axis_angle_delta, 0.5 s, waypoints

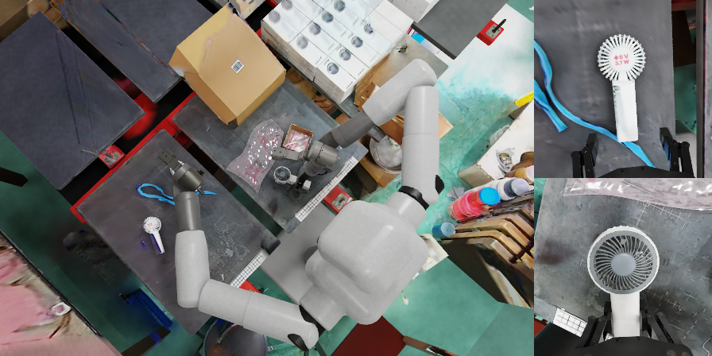R 283 -111 48, 9 26 -96, 40 -89 -21, 28. L 562 155 63, 24 -1 -97, -4 -100 0, 72. Camera 177 160 1357, 15 -15 -98, -74 -68 0

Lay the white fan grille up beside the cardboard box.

right position: 1.8 -5.6 0.1; rotation: -0.86 -0.43 -0.29 13.0; gripper: 1.5
left position: 0.0 0.0 0.0; rotation: 0.61 -0.09 0.78 0.1; gripper: 7.2
